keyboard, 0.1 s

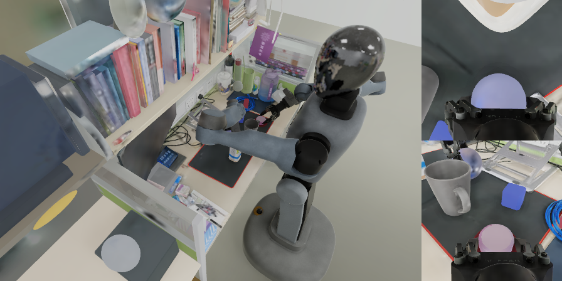R 321 1135 1129, -75 64 -16, -21 -1 98, 61. L 95 1122 1003, -8 93 36, -98 0 -21, 89. Camera 1158, 0 76 65, 100 0 0

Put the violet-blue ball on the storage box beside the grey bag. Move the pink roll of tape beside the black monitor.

R> r9 x41 L> r6 s1 x41
